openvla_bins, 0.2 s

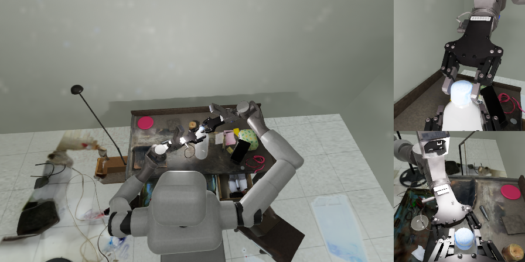R 30 -14 1099, -84 37 39, -13 -84 53, 30. L 26 12 1138, 86 -38 34, 50 73 -46, 54. Camera 1270, -1 -53 -85

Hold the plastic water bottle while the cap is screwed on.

128 128 129 128 128 128 53 128 128 128 128 128 128 53
